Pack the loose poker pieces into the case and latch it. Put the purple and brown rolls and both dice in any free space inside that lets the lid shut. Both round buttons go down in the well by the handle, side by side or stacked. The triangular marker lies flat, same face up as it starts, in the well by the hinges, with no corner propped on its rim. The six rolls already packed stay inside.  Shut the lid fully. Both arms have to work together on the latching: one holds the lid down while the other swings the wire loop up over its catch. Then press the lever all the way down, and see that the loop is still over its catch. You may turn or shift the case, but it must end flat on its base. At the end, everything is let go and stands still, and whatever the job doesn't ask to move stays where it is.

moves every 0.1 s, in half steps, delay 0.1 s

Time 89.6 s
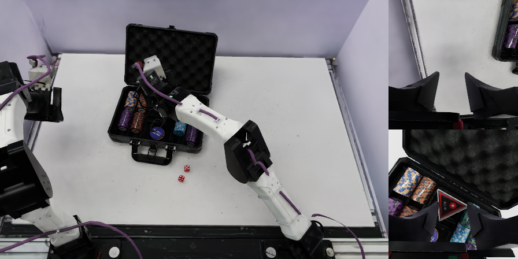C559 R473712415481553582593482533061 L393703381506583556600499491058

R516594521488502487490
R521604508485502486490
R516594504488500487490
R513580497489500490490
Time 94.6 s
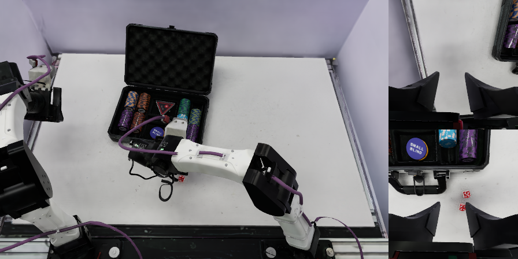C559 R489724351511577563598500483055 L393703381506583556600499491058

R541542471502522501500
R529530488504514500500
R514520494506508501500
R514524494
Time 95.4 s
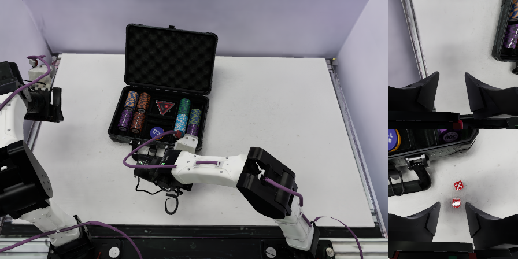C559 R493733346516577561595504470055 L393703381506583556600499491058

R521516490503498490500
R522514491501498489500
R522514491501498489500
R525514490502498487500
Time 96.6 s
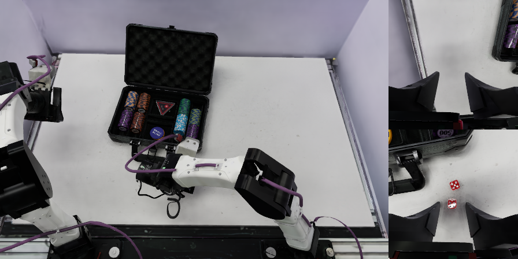C559 R495735345517576562596502471055 L393703381506583556600499491058

hold
R501500498498500499460
R501500498498500499460
R500500500500500500460
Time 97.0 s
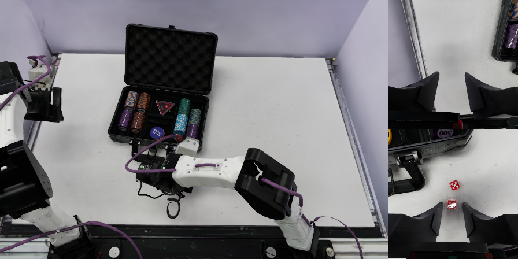C559 R495735345518576562596502471030 L393703381506583556600499491058

R500500500500500500483
R498500499500500500485
R498500499500500500485
R498500499500500500485
R497488501
R497476501
R495440506
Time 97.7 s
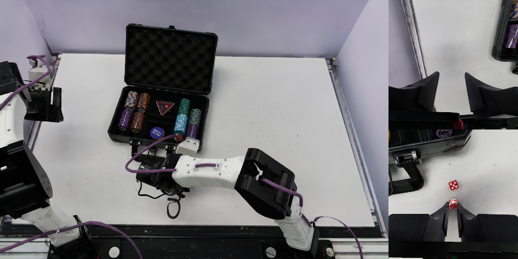C559 R496735345518576562596501471017 L393703381506583556600499491058

R487406512501496503490
R465382547502486505490
R452374579502474505490
R438396614501460503490
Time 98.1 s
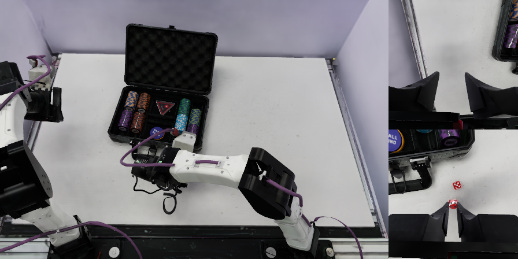C559 R492726347517576563597500474017 L393703381506583556600499491058

R433432639500452500490
R426476642497446496490
R414502640494438495490
R407514628496438500490
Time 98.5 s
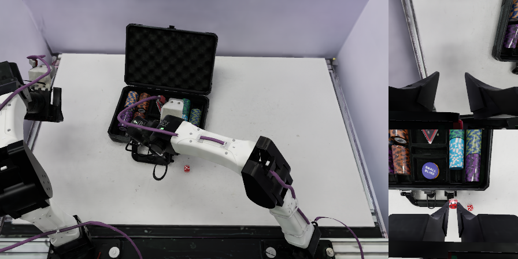C559 R483717370506575565600498493017 L393703381506583556600499491058

R403514622499440506490
R425528588500452509490
R438542561502462510490
R457540532501474512490
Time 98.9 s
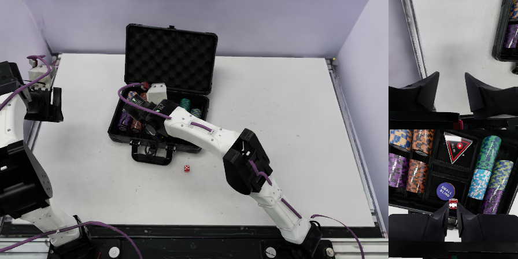C559 R475725384495577563599495513017 L393703381506583556600499491058

R462528523502482514490
R469518518502488514490
R473512518504492515490
R476504517503492513490
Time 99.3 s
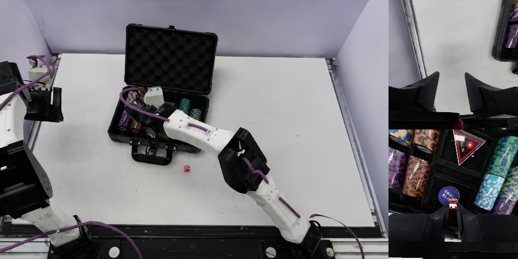C559 R473730385492577563598496518017 L393703381506583556600499491058

R479500516503494513490
R476490517503494513490
R479490516503494513490
R479492514503494513490
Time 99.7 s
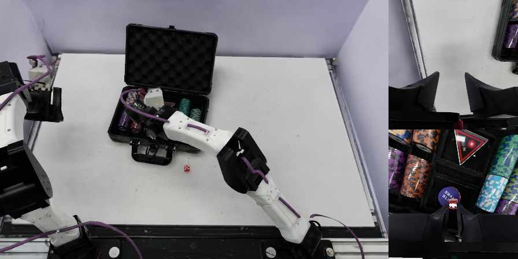C559 R473731385491577563598496519017 L393703381506583556600499491058

R479490514503494513490
R482492513501496512490
R488492510500498509490
R495494506
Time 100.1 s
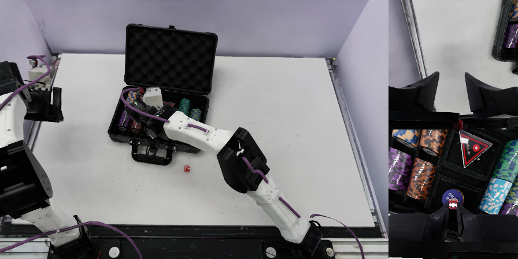C559 R471731386487576563598500521016 L393703381506583556600499491058

R496496503
R497496501
hold
hold
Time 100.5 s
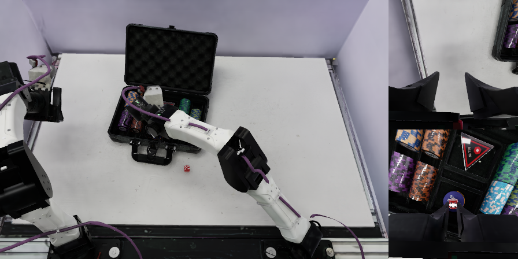C559 R470730387485576563598502521016 L393703381506583556600499491058

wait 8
R500498500501500498515
R502498501501500498515
R502498501500500500514
hold
hold
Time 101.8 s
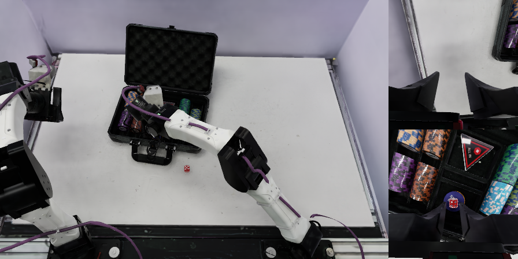C559 R470730387485576563598502521030 L393703381506583556600499491058

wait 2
R501488498
R503476499
R510444489498500499524
R516414481498502499524
R543416450494506499517
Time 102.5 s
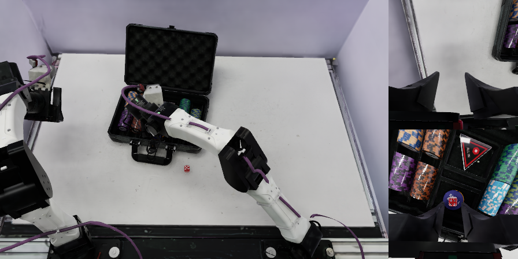C559 R471728387486577562598500521045 L393703381506583556600499491058

R565416423490508502500
R591430394487514503500
R599446375486516506500
R592482370483516507500
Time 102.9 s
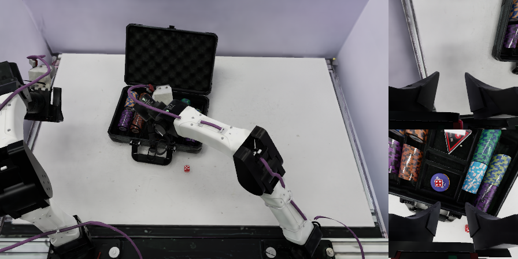C559 R485719375492581558599497517054 L393703381506583556600499491058

R585512370481516506500
R560544403485514508500
R536562428490514511500
R508558462496510513500
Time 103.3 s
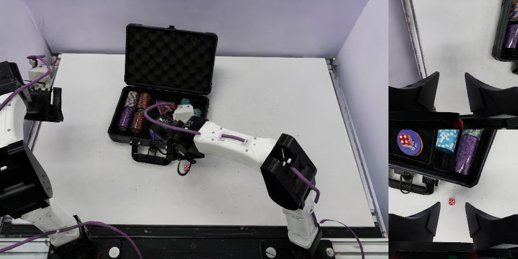C559 R499724358499586550599495511054 L393703381506583556600499491058

R493546479500508513500
R480526490503504517500
R479522494504504515500
R484524492501502512500
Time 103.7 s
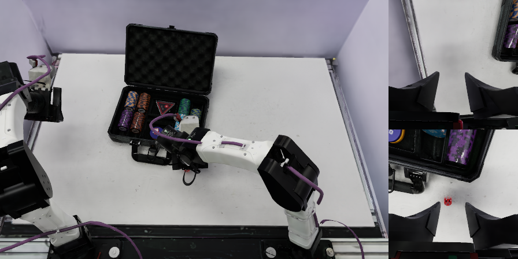C559 R500731356499587550600497509054 L393703381506583556600499491058

R485526490500502509500
R487528489499502506500
R491530487
R494528486
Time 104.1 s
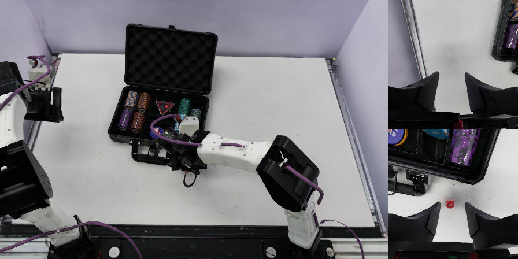C559 R499732357496586551600500509054 L393703381506583556600499491058

R496526485
R498522486
R498520486
R498522486
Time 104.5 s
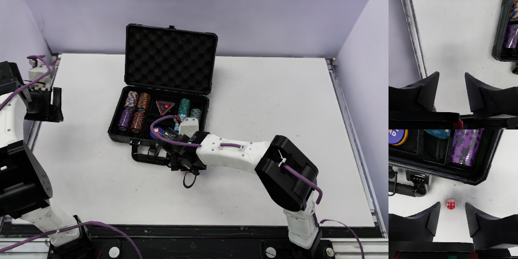C559 R499733357496586552600500509054 L393703381506583556600499491058

R498520486
R497518487
R497512492
R497504496
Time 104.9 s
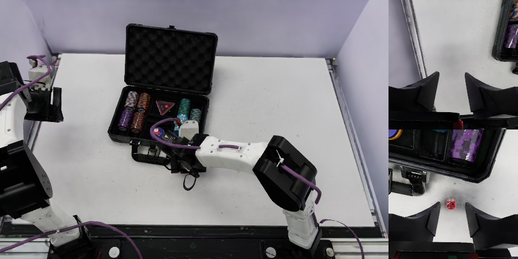C559 R499735355496586551600500508054 L393703381506583556600499491058

hold
hold
hold
hold
R502500501500498500460
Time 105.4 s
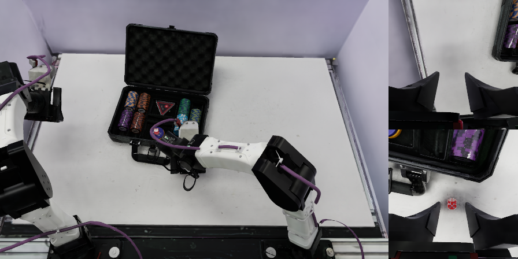C559 R498736355496586550600501508054 L393703381506583556600499491058

R502500501500498500460
R502498501500500500460
R502498501500500500484
R502498501500500500485
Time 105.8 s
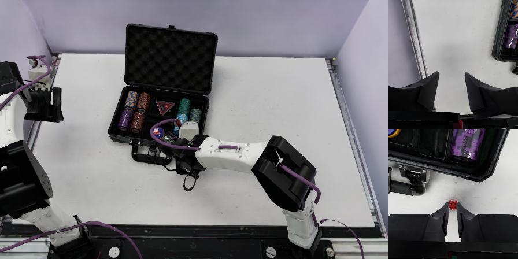C559 R498736355495586550600501508016 L393703381506583556600499491058

R502498501500500500485
R502498501500500500485
R500486500
R500474500
R500440500
R501406503
R492368525502496501490
R482342549504494504490
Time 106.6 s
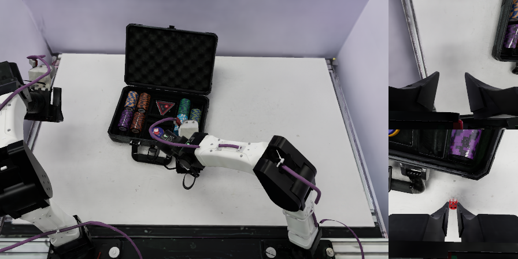C559 R498730355496587549600500508017 L393703381506583556600499491058

R475366586503488504490
R479408613501484498490
R486484618496482491490
R487550610492478485490
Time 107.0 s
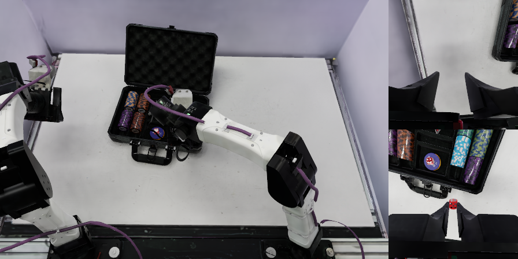C559 R490710369488583554599508511017 L393703381506583556600499491058

R493586568490480484490
R493584541494482490490
R491554522501488498490
R487534521504492504490
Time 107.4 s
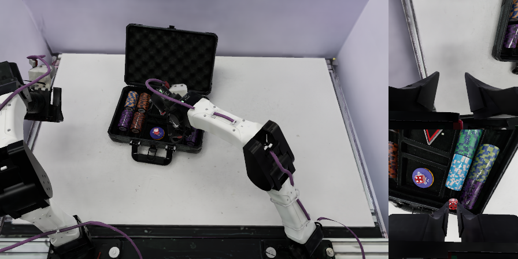C559 R491724380492588547598500517017 L393703381506583556600499491058

R490528515505494503490
R491524513505496503490
R495518511
R497512510
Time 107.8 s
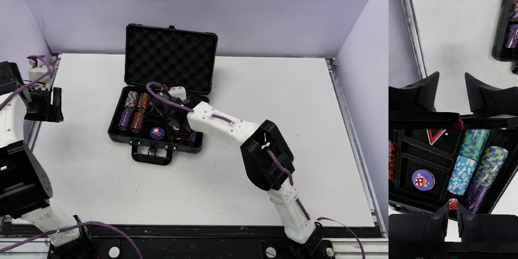C559 R489727380489587549598501520017 L393703381506583556600499491058

R497508510
R497504510
R498506508
R501506507
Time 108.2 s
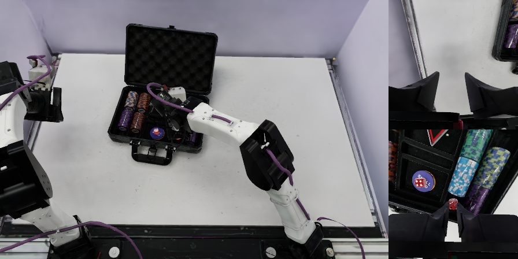C559 R489728381488586549598502520017 L393703381506583556600499491058

R500506504
R501502503
hold
hold
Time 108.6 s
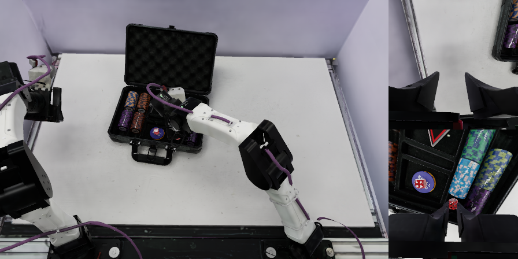C559 R489729381488586549598501521017 L393703381506583556600499491058

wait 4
R503502504 L511504496503500499460
R503506504 L521508493505500498460
R503506504500500500514 L552516481514500498460
R504506502500500500510 L576514478523502498481
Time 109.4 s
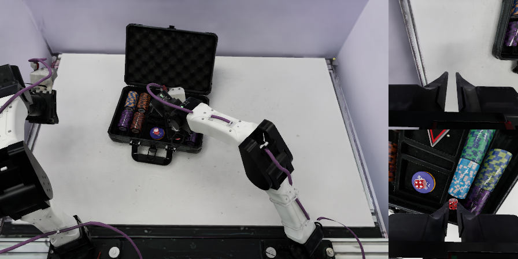C559 R489729381488586549598501521017 L394706379506583555600498492017

R502492501500500500509 L612516473537502498486
R503480499 L628514477546502498500
R510442503500500504500 L635516481551500496500
R519406507503500513500 L631514485554498496500
